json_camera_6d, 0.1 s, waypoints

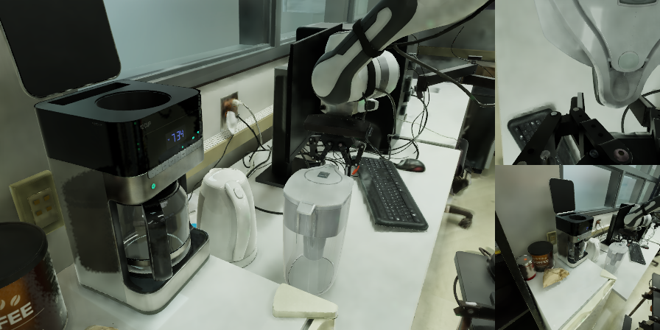R 221 23 957, 1 91 42, -91 -16 38, 58. Camera 654, 0 -90 -44
{"arm": {"position": [0.221, 0.023, 0.957], "rotation": [-0.417, 0.384, -0.824, -0.909, -0.164, 0.384], "gripper": 0.058}}

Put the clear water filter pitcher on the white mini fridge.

{"arm": {"position": [0.219, 0.037, 0.965], "rotation": [-0.418, 0.394, -0.818, -0.908, -0.182, 0.376], "gripper": 0.058}}
